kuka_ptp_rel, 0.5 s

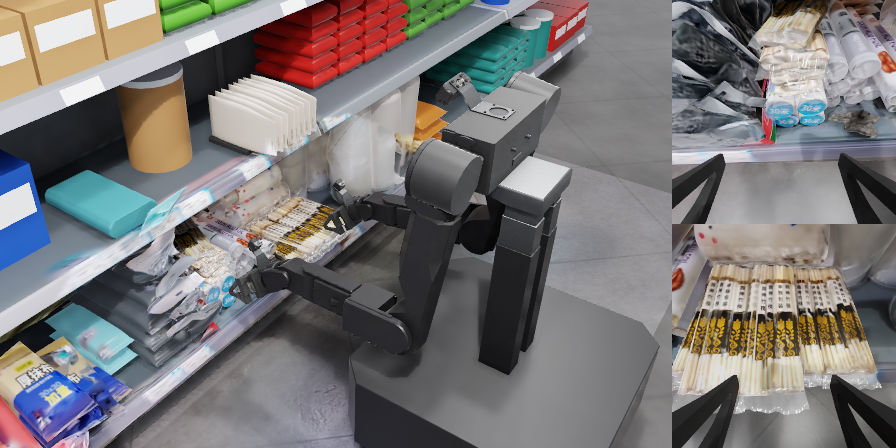R joints -10 -4 7 -75 2 -8 33, 621 -141 133, 79 -1 -61, -1 -100 1, 79. L joints 5 -8 0 85 1 -1 -33, 605 266 168, 84 6 -54, 0 -99 -13, 99. Torso joints 272. Base. Camera -411 1287 1325, 48 -67 -56, -81 -58 0

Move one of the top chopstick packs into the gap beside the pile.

R: PTP_REL {A1 -1.66, A2 0.48, A3 2.50, A4 5.43, A5 -1.73, A6 -0.86, A7 -2.60}
R: GRIP(79.7)
L: GRIP(99.4)
SET_base({forward 0.1, left -0.1, turn_left 0.05})
